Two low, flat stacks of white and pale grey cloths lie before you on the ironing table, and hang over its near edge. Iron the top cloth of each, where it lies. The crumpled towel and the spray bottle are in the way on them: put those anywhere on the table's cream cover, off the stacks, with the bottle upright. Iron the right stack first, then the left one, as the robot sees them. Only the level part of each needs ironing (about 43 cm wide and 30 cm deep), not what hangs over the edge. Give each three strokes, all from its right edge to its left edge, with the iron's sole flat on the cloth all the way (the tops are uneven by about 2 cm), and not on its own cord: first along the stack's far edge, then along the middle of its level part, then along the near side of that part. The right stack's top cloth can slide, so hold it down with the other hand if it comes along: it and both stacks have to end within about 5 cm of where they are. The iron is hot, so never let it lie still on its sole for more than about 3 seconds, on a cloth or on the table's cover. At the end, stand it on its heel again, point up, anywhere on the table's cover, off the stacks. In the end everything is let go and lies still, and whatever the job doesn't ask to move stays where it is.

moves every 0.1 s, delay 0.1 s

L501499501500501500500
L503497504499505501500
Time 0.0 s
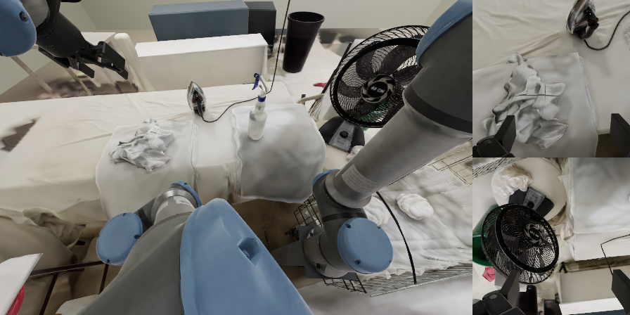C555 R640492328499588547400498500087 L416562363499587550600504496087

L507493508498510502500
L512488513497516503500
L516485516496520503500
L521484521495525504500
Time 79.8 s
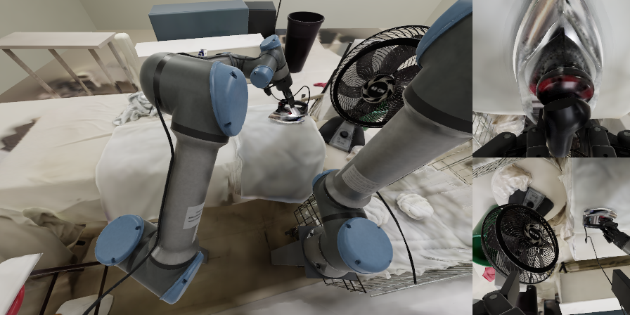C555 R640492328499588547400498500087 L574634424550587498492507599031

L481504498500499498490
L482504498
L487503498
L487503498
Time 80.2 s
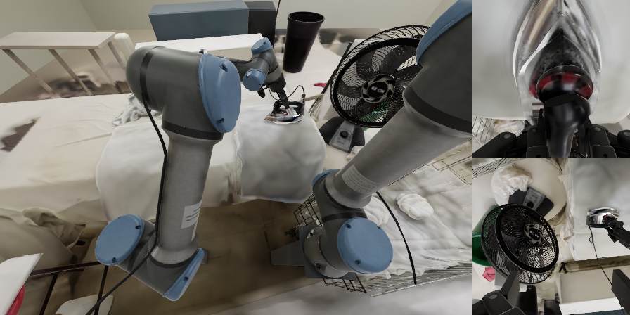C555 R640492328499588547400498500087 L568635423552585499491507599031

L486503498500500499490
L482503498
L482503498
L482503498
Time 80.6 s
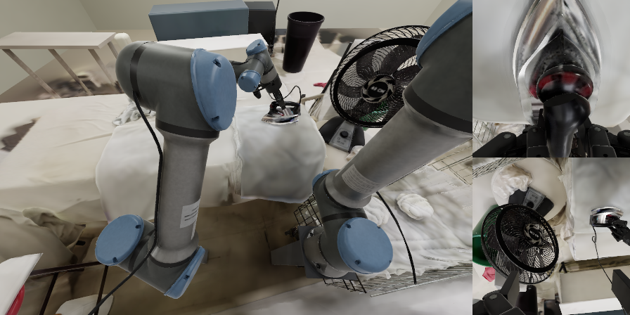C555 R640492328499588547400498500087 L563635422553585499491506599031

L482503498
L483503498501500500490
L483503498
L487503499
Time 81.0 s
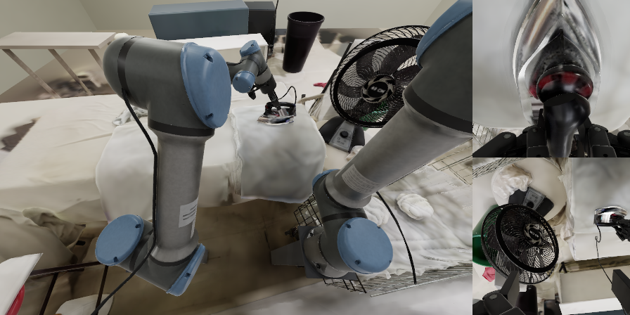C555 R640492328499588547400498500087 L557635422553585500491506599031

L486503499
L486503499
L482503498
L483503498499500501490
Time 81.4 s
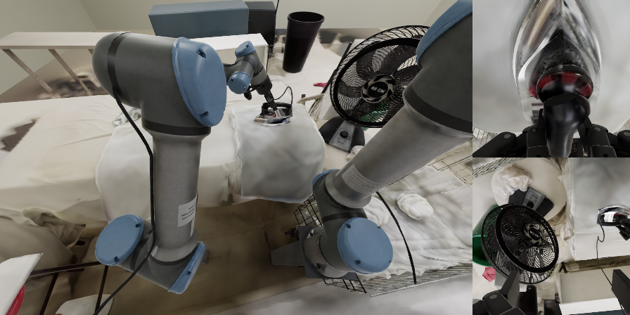C555 R640492328499588547400498500087 L553636421553585500491505599031

L482503498
L482504498
L481504498
L482504497500500501490
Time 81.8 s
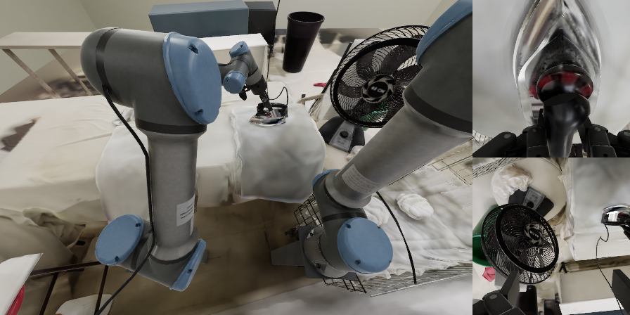C555 R640492328499588547400498500087 L547636421552586500491505599031

L487503498
L487503498
L486503499499500501490
L482504498
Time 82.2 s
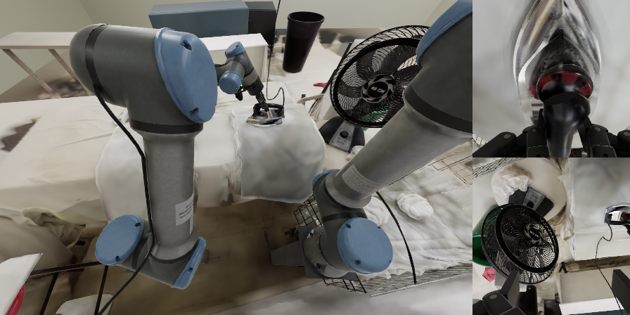C555 R640492328499588547400498500087 L542636420551586500491505600031

L482504498
L481504498499500501490
L482504498
L482504498499500502490
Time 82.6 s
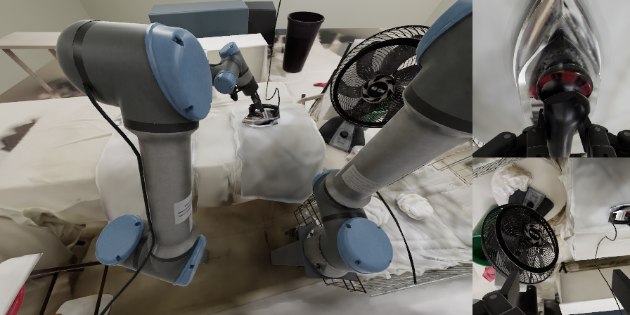C555 R640492328499588547400498500087 L536637420550586500491505599031

L482504497
L487504498
L486504498
L486504498499500501490
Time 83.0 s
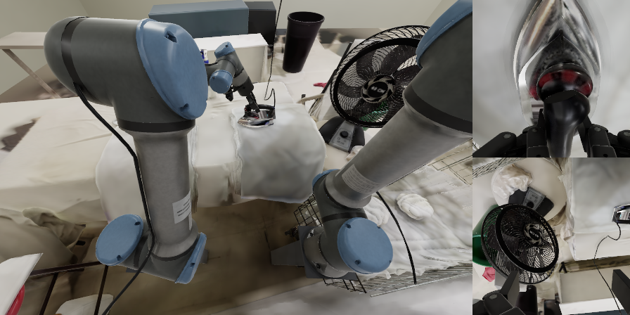C555 R640492328499588547400498500087 L531637420549587500491505599031

L481504497
L482504497498500502490
L481504497
L482504498
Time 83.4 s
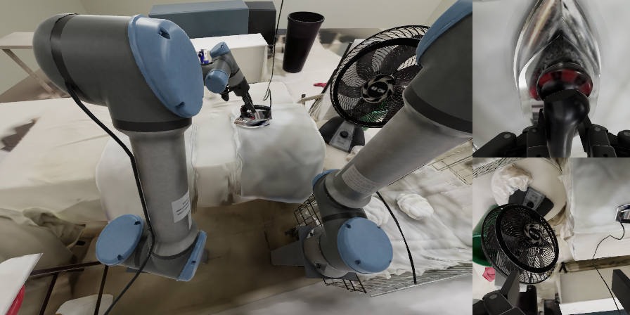C555 R640492328499588547400498500087 L525637419548588499491506599031

L482504498
L483504498499500501490
L487503497
L487503498
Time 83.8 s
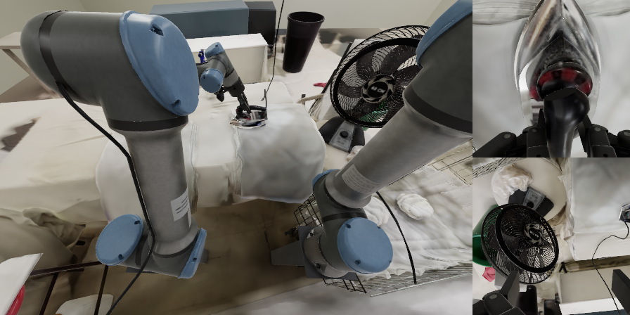C555 R640492328499588547400498500087 L519638419547588498491506599031

L485504497
L482504498499500501490
L482504497
L482504497
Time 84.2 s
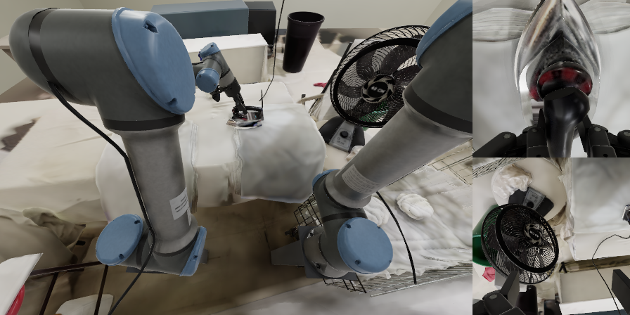C555 R640492328499588547400498500087 L514638418546589498492506599031

L482504497499500501490
L482504497
L482504497499500502490
L487504497
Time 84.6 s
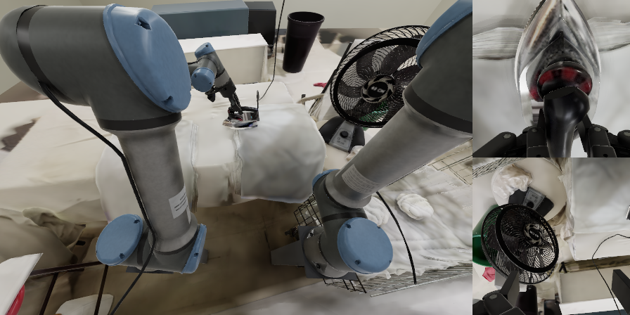C555 R640492328499588547400498500087 L508638418545589498492507599031

L487503498
L486504497
L481504497
L482504497499500501490
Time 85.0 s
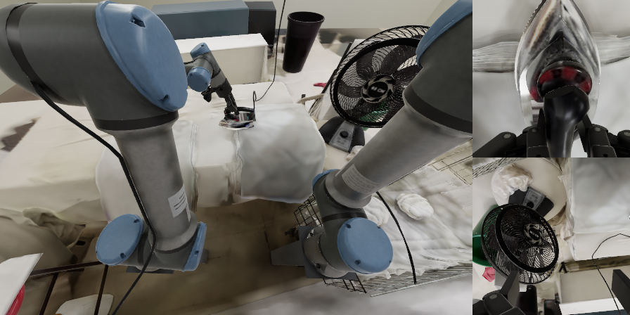C555 R640492328499588547400498500087 L504639417544590498492506599031

L482504497
L483504497
L482504496
L482504497499500501490
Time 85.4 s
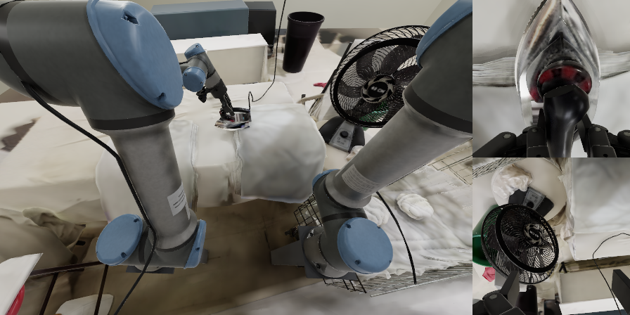C555 R640492328499588547400498500087 L498639417543590498492507599031

L487503497
L488495498499500505490
L488487497498500508490
L493475494500500512490
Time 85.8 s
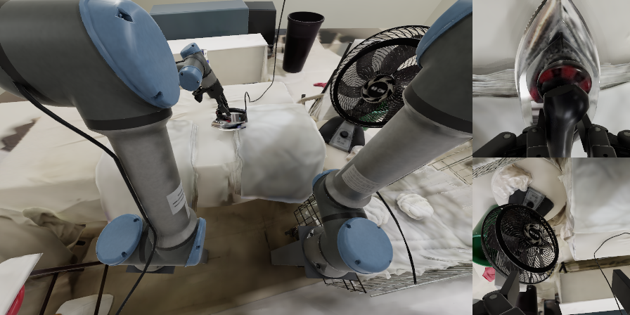C555 R640492328499588547400498500087 L493638416540592497491507599031

L503469490502500512490
L518463476504500513490
L525462467504501513490
L531461458504501513490
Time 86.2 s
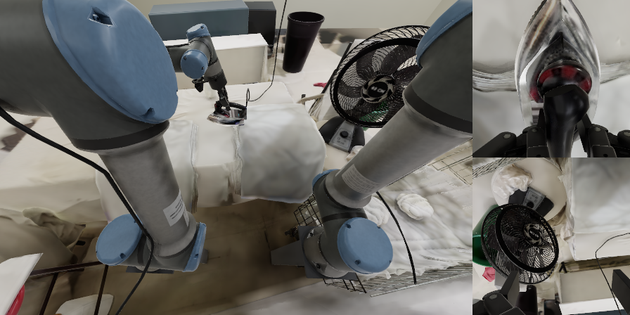C555 R640492328499588547400498500087 L495626411525597500491502600031

L530462459504501513490
L519476473502500509490
L508491489500500504490
L499503500
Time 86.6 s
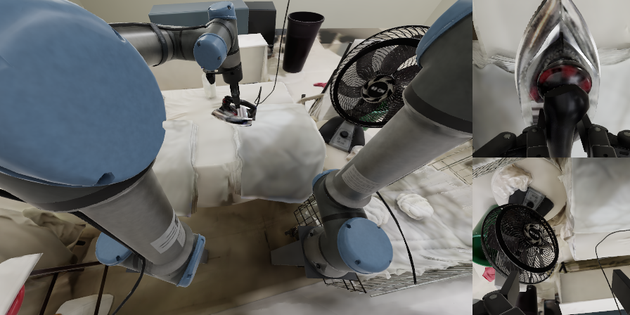C555 R640492328499588547400498500087 L504614399512599505492496600031

L500504500
L499503500
L499503500
L499503500
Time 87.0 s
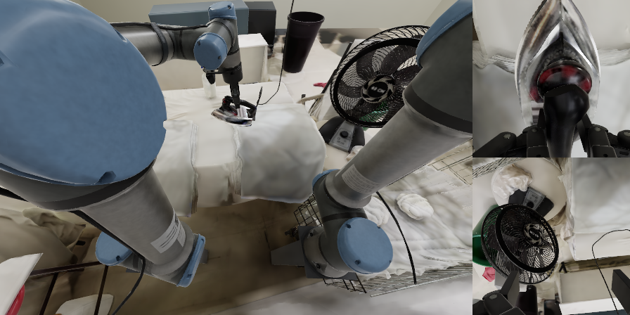C555 R640492328499588547400498500087 L504614399512599504492497600031

hold
hold
hold
hold
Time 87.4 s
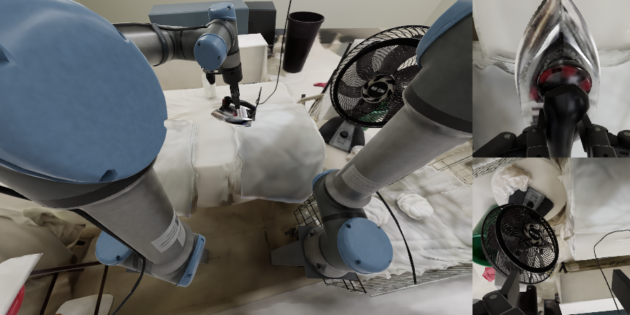C555 R640492328499588547400498500087 L504615399512599504492497600031

hold
hold
hold
hold
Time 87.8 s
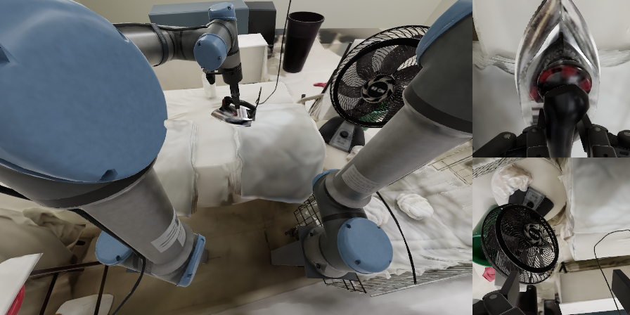C555 R640492328499588547400498500087 L504615399512599504492497600031

hold
hold
L503499502
L512498507
L525496515
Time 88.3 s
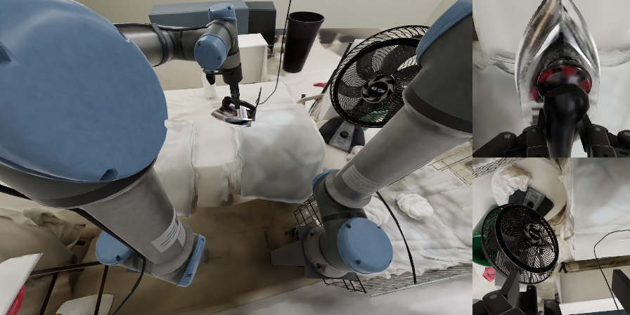C555 R640492328499588547400498500087 L504615399512599504492497600031

L540494521501500501490
L553494526
L566496527
L577499526500500501490
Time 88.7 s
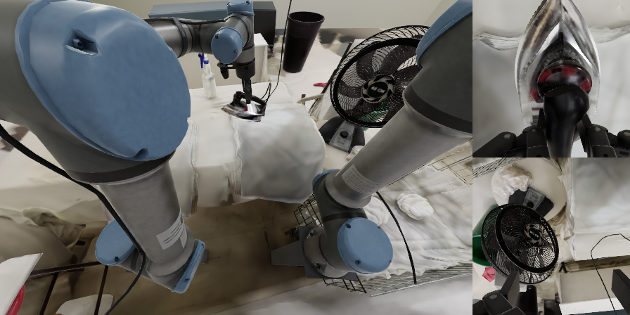C555 R640492328499588547400498500087 L519613407511599504491497600031

L586503521500500502490
L592506515
L595511507501501502490
L596515500
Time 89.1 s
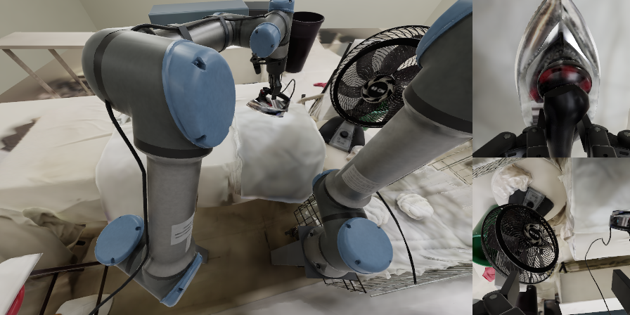C555 R640492328499588547400498500087 L550615414510599504491496600031

L594518492
L589520485501500501490
L580520479
L569520476
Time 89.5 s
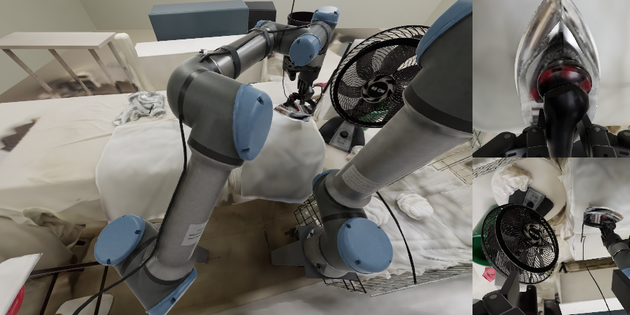C555 R640492328499588547400498500087 L583621411508600505492495600031

L556517477
L542513481501500500490
L526508487
L511503494
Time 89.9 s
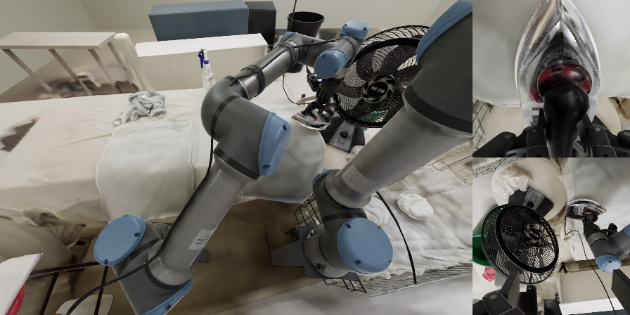C555 R640492328499588547400498500087 L602628404508599506492495600031

L503500498
L501498500
hold
L501498499
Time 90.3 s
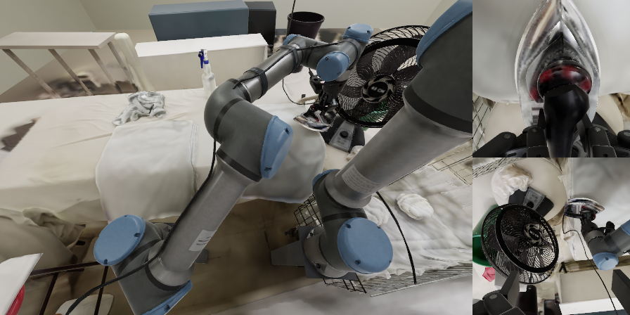C555 R640492328499588547400498500087 L604629403508599506492494600031

L500498499
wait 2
L501498500
L501498500
L502504500501500496490
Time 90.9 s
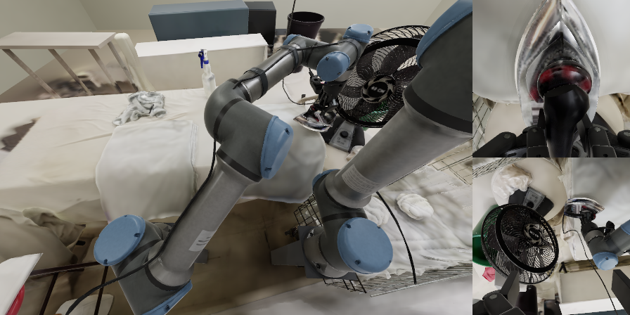C555 R640492328499588547400498500087 L604628403508599507492494600031

L503512500501500493490
L504516500500500489490
L503512502500500491490
L503512501500500488490
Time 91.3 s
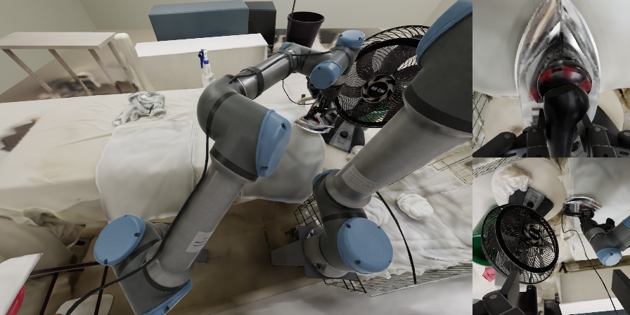C555 R640492328499588547400498500087 L606632403517598507492494599031

L504511502501501486490
L505511502501501482490
L506508502501501482490
L505505502501500481490
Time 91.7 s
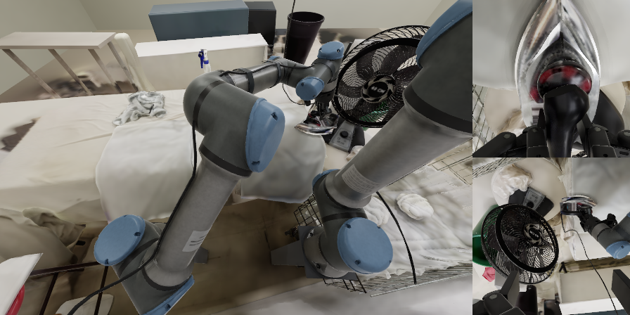C555 R640492328499588547400498500087 L607636403535593508492495600031

L504503502501500482490
L501501501500500488490
L499500500500500495490
L493500500499500504490
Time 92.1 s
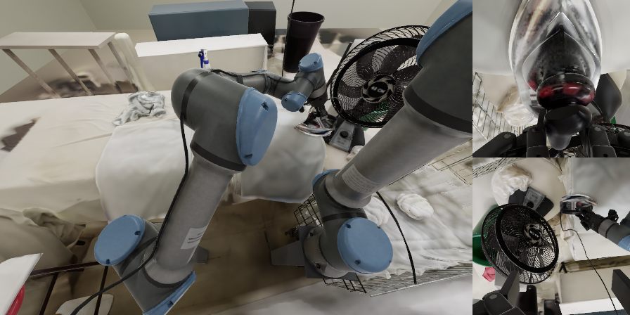C555 R640492328499588547400498500087 L609637403552585509491495599031

L488500500499500509490
L484499499499500508490
L484498498499500504490
L483498498
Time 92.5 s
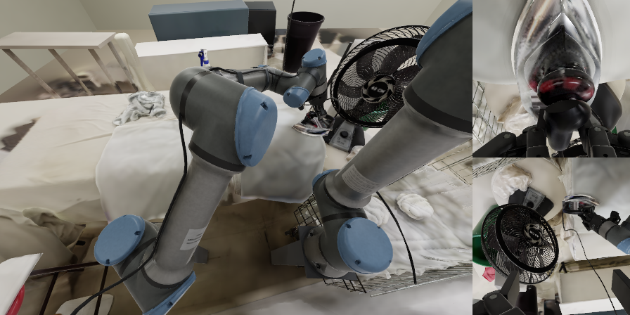C555 R640492328499588547400498500087 L605637403545589508491495600031

L483498500500500501490
L483498499
L483498500500499502490
L482498500
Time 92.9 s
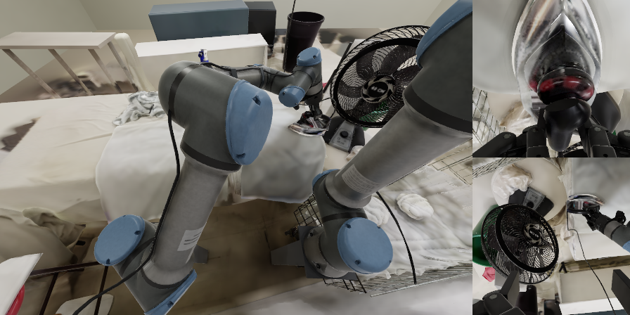C555 R640492328499588547400498500087 L599636402544590508492495600031

L482498500
L487499500
L488499500
L487499499
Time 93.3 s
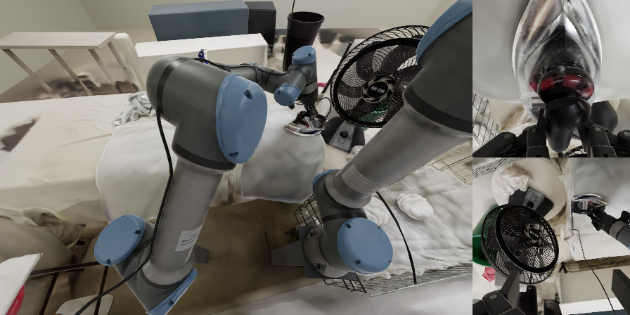C555 R640492328499588547400498500087 L594635402543590508491496599031

L482499499500500498490
L482499499
L482500499500500497490
L483500499
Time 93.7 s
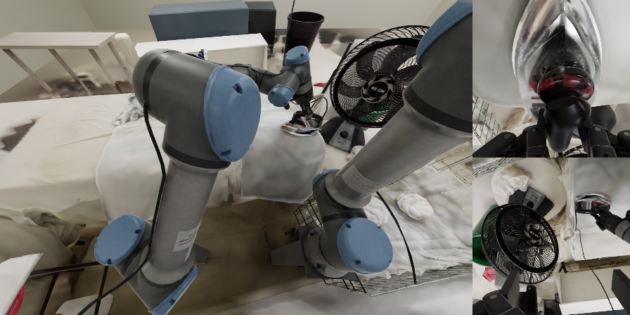C555 R640492328499588547400498500087 L589634401545589508491495599031

L483501499500500498490
L482501499500500498490
L486502499
L486502499
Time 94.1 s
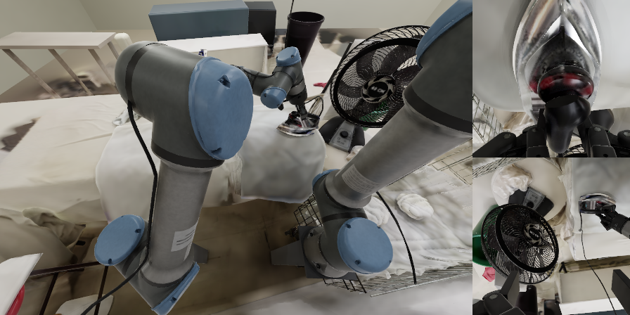C555 R640492328499588547400498500087 L583633401547588509491495599031

L486503499500500499490
L482503499500500498490
L482503499500500497490
L482503499
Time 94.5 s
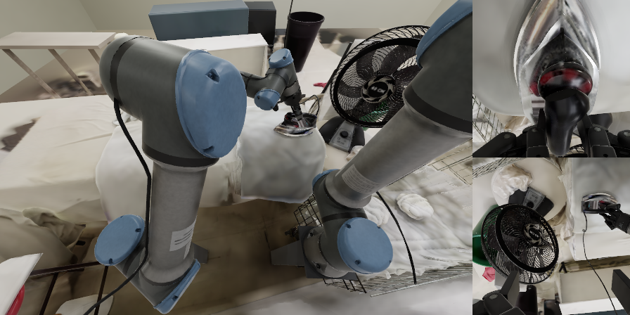C555 R640492328499588547400498500087 L578634400549587509491495599031

L482502499500499498490
L483502499500499497490
L483502499500500497490
L488501499
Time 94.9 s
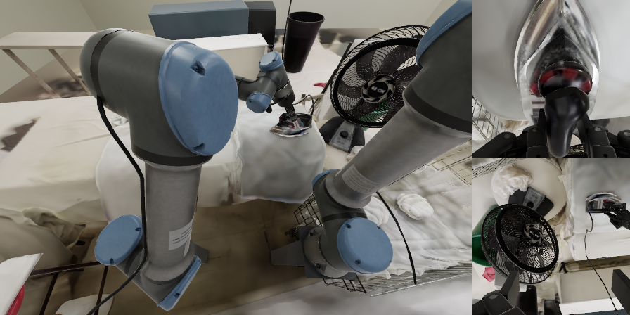C555 R640492328499588547400498500087 L572634400551585509490495599031

L488501499
L487501499
L483501499501500499490
L483501499
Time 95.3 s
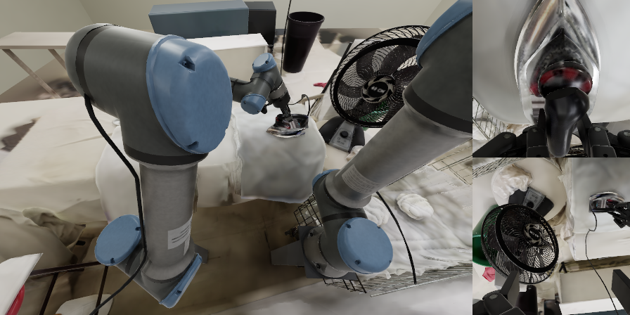C555 R640492328499588547400498500087 L567634399552585509491495599031

L483502498
L483502498
L483502498
L483502499
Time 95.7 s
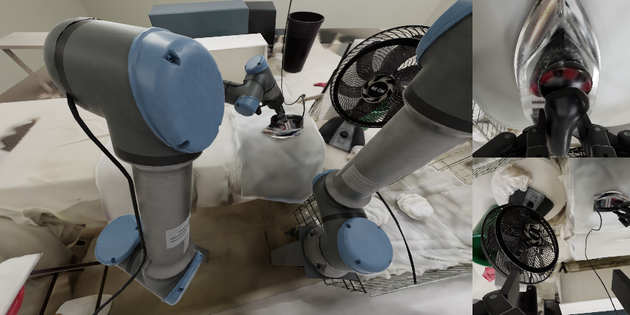C555 R640492328499588547400498500087 L561635398553584510491494599031

L488501500500499499490
L488501499
L487501499501500500490
L483501498
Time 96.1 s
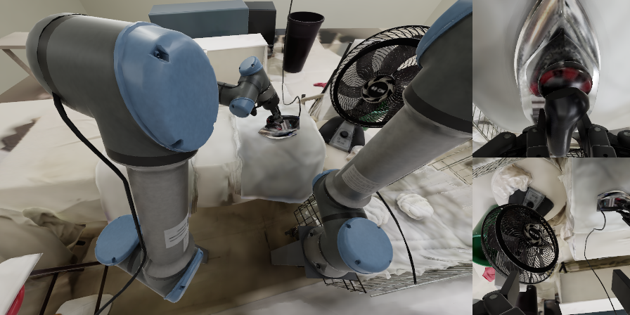C555 R640492328499588547400498500087 L557635398553584510490494599031

L483501499501500502490
L482502498
L483502499
L482502498500500501490
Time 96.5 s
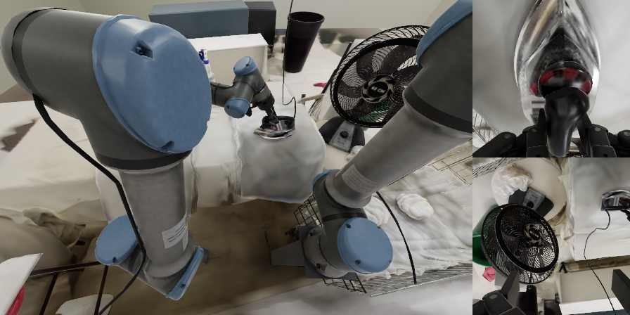C555 R640492328499588547400498500087 L551635397552585511490493599031

L483502499
L487502498
L487502499499500501490
L487501499499500502490
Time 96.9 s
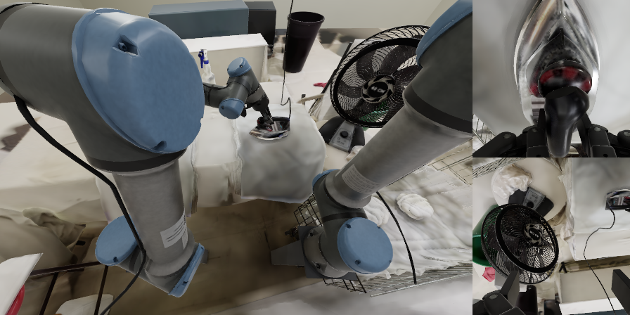C555 R640492328499588547400498500087 L545636397551585511490492599031

L483501499499500503490
L483501499
L482502498499500502490
L482502499499499502490
